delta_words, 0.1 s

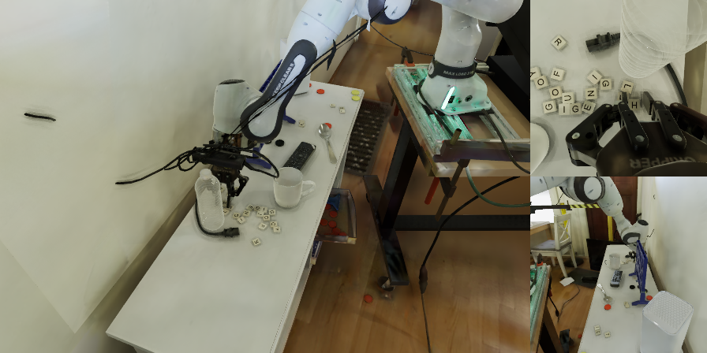R -130 806 736, -11 92 -37, -96 -1 26, 31. Camera 825, -1 69 72, 100 1 0

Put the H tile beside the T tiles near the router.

R right 1 up 2 near 2 tipaway 1 close 1
